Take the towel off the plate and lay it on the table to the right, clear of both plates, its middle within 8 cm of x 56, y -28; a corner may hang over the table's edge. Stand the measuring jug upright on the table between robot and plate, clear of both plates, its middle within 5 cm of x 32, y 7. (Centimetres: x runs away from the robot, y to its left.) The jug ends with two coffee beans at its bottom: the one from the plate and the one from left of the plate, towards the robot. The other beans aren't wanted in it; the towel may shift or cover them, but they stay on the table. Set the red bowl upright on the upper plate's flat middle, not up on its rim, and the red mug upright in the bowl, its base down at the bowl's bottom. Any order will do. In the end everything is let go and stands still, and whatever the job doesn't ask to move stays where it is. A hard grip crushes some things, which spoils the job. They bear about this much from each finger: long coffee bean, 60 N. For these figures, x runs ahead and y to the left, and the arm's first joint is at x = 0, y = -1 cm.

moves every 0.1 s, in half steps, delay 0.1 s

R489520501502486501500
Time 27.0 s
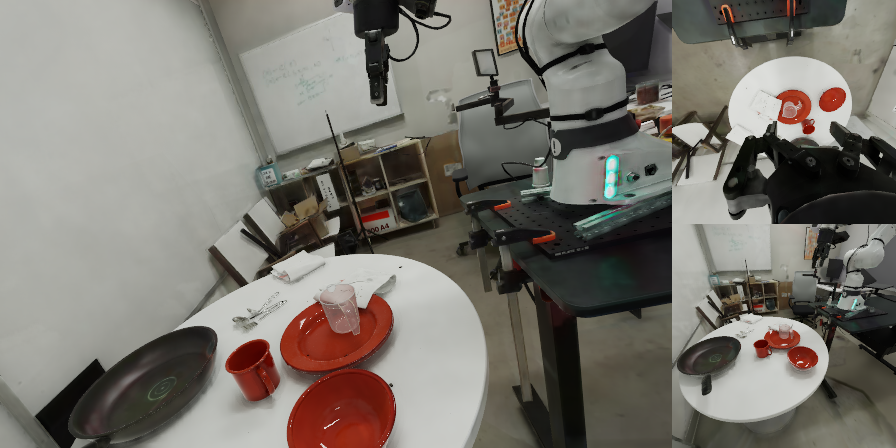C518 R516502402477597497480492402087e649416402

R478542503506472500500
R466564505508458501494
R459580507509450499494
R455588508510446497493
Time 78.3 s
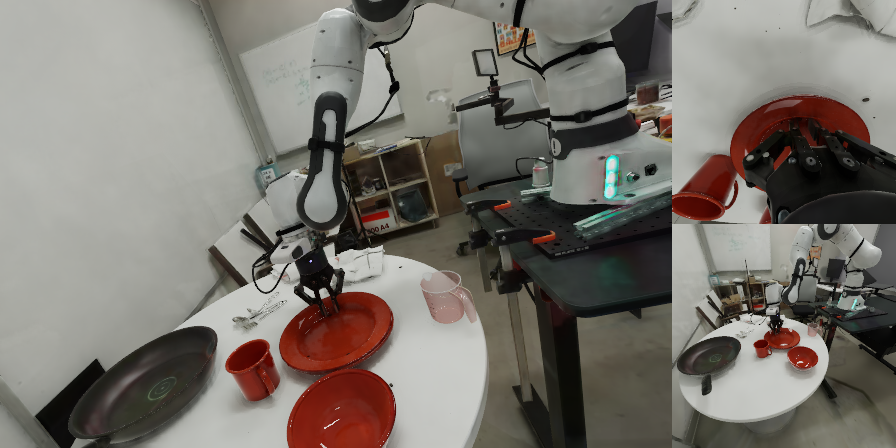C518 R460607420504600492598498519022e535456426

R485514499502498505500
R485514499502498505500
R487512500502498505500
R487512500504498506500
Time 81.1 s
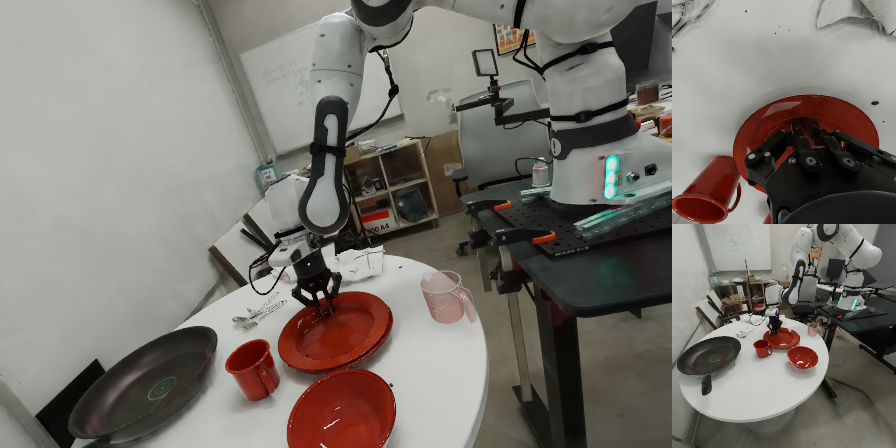C518 R457608421501600494598501520016e534457426

R502504505499500497491
R505504504499498497495
R506504502499498497495
R506506502499498497495
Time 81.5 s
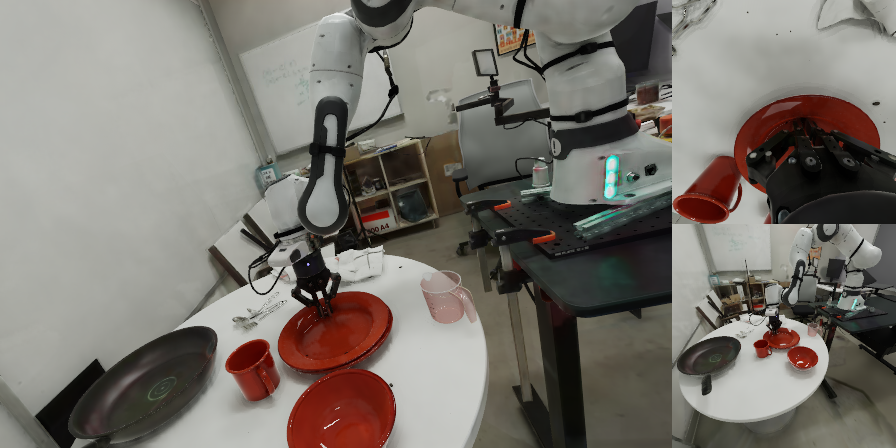C518 R457608421500600494598501520012e534458426

R506502500
R507500498
R508498490
R510496482
R511496474
R514494467
R514484467
R515474469
R517462476
R518452485
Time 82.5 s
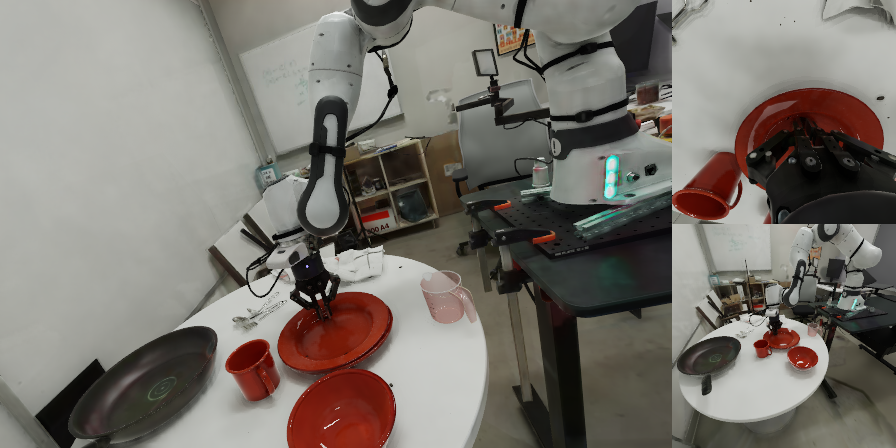C518 R456608418500600494598501520011e534457424

R518452489
R519454494
R522458493
R523464493
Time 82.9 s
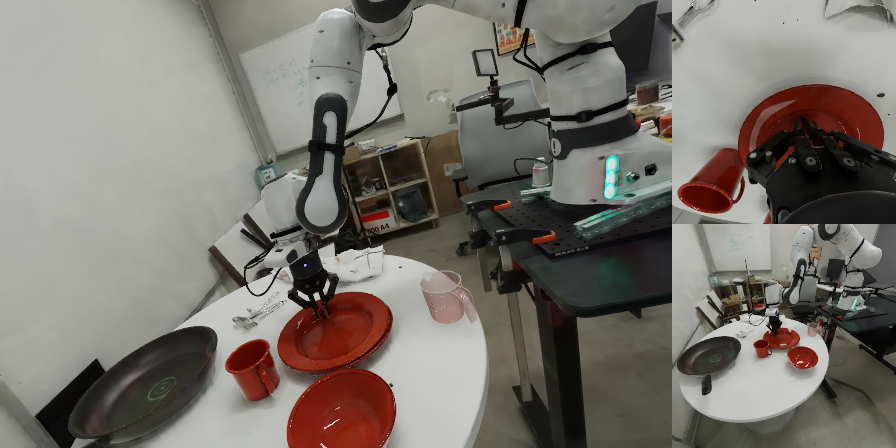C518 R455606417500600494598502520011e534456424

R523466493
R523468493
R521468495
R518474498
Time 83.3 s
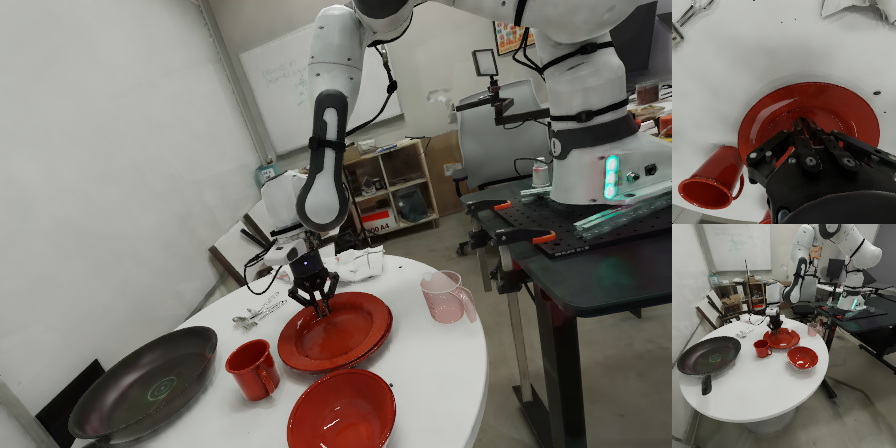C518 R457604416500600494598501521011e535455424

R511482499
R506492502
hold
R498508499
